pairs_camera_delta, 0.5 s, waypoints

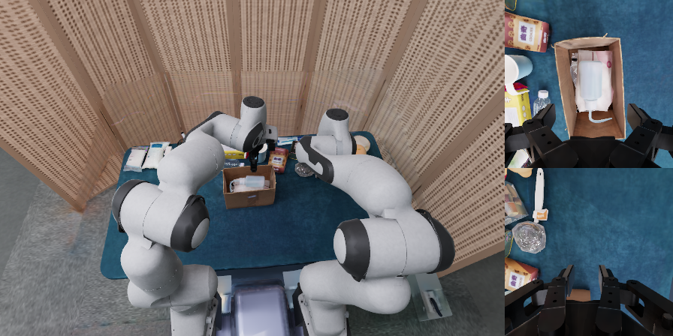R 269 13 1144, 1 56 83, 9 83 -56, 30. L 6 -27 1155, 1 56 83, -1 83 -56, 85. Camera 1224, -1 -56 -83

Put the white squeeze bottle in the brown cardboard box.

done
